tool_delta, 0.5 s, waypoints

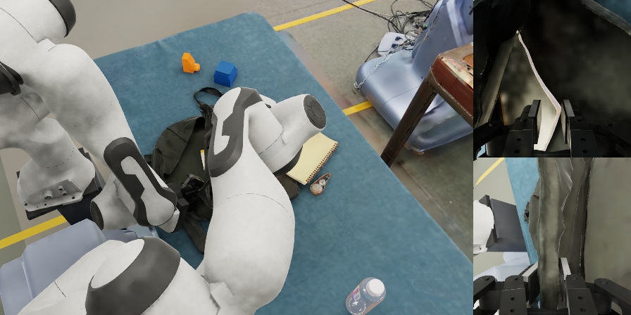R -46 831 559, -59 77 25, 81 58 12, 14. L -90 1005 540, 70 53 49, -34 84 -43, 19. Camera 1048, 0 84 54, 100 0 0

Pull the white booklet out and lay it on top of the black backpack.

R502505496500500500487 L499507496475496515500
